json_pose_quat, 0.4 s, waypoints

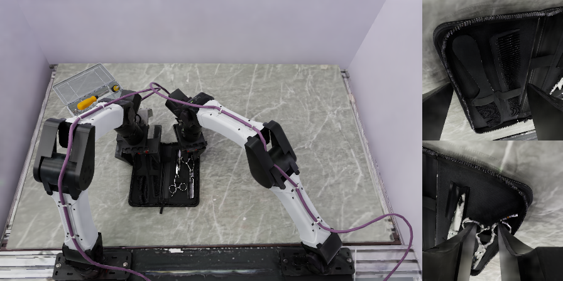R 332 49 22, 8 16 -98, 29 -95 -13, 26. L 319 192 24, 6 -24 -97, -6 -97 23, 88. Camera -167 25 960, 51 -4 -86, -2 -100 4
{"right": {"position": [0.332, 0.049, 0.022], "rotation": [0.073, -0.986, -0.144, -0.049], "gripper": 0.026}, "left": {"position": [0.319, 0.192, 0.024], "rotation": [0.119, 0.992, -0.024, 0.033], "gripper": 0.088}}

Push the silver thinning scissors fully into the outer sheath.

{"right": {"position": [0.333, 0.048, 0.046], "rotation": [0.082, -0.984, -0.140, -0.069], "gripper": 0.024}, "left": {"position": [0.320, 0.181, 0.021], "rotation": [0.141, 0.989, -0.033, 0.036]}}
